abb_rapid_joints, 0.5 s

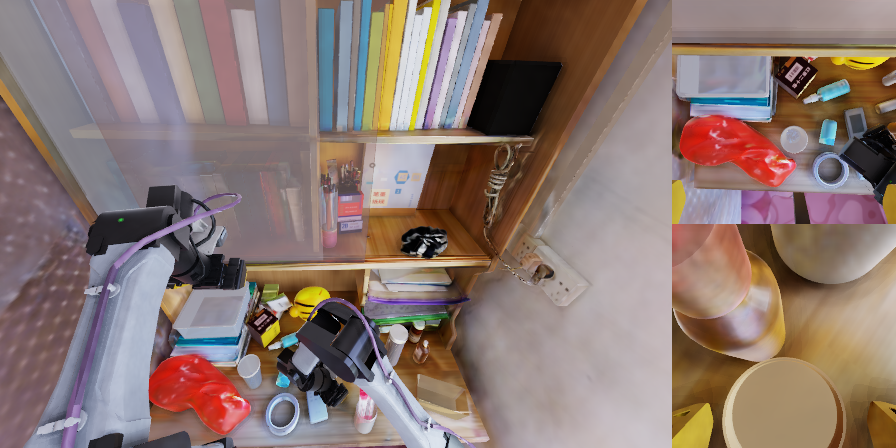R joints 53 140 66 -27 31 111, 253 -16 27, 31 -44 -84, -82 -58 0, 72. L joints 13 77 97 -82 5 12, 276 257 475, 47 2 -88, 0 -100 -2, 93. Camera -83 21 872, 82 -5 -57, -4 -100 3
T_ROB_R: MoveAbsJ [52.8,140.3,66.2,-27.0,31.1,110.6], vmax, fine, tool0;
T_ROB_R: g_MoveTo 72.0;
T_ROB_L: MoveAbsJ [13.0,76.7,97.0,-82.5,5.2,12.1], vmax, fine, tool0;
T_ROB_L: g_MoveTo 93.0;

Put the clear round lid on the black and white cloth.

T_ROB_R: MoveAbsJ [52.7,141.4,67.4,-25.8,30.5,110.9], vmax, fine, tool0;
T_ROB_R: g_MoveTo 73.3;
